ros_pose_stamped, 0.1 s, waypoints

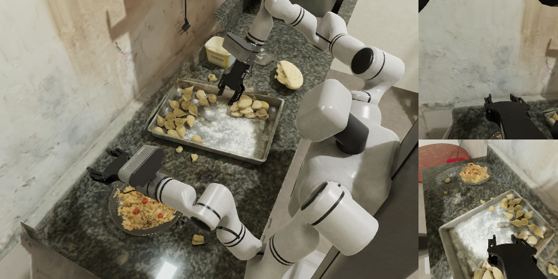R 384 -207 112, 24 37 -90, 90 -42 7, 49. L 529 236 203, 96 -12 -25, -12 -99 1, 62. Camera 67 580 895, 28 -58 -76, -90 -44 0
right_pose: {position: {x: 0.3843, y: -0.2066, z: 0.1117}, orientation: {x: -0.818, y: -0.529, z: -0.208, w: 0.090}}
right_gripper: {position: 0.0491}
left_pose: {position: {x: 0.5286, y: 0.2358, z: 0.2035}, orientation: {x: 0.789, y: -0.044, z: 0.611, w: 0.043}}
left_gripper: {position: 0.0620}

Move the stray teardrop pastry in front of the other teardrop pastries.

right_pose: {position: {x: 0.4154, y: -0.1027, z: 0.0826}, orientation: {x: -0.729, y: -0.674, z: -0.091, w: 0.074}}
right_gripper: {position: 0.0487}
